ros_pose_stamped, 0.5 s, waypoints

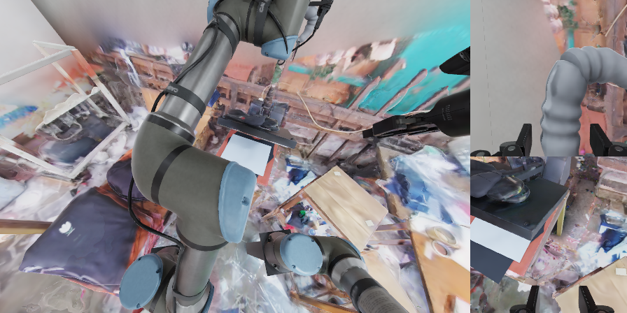R 249 -410 516, 48 -3 -88, -6 -100 -1, 39. L 702 -297 672, 82 -46 -34, -30 17 -94, 58. Camera 53 5 747, 55 -12 -83, -12 -99 7
right_pose: {position: {x: 0.2490, y: -0.4101, z: 0.5164}, orientation: {x: 0.968, y: -0.032, z: 0.248, w: 0.005}}
right_gripper: {position: 0.0394}
left_pose: {position: {x: 0.7024, y: -0.2968, z: 0.6721}, orientation: {x: -0.413, y: 0.708, z: -0.493, w: 0.292}}
left_gripper: {position: 0.0583}

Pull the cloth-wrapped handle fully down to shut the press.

right_pose: {position: {x: 0.2477, y: -0.4068, z: 0.4994}, orientation: {x: 0.968, y: -0.078, z: 0.240, w: -0.005}}
right_gripper: {position: 0.0397}
left_pose: {position: {x: 0.7242, y: -0.3082, z: 0.6586}, orientation: {x: -0.415, y: 0.710, z: -0.491, w: 0.287}}
left_gripper: {position: 0.0580}
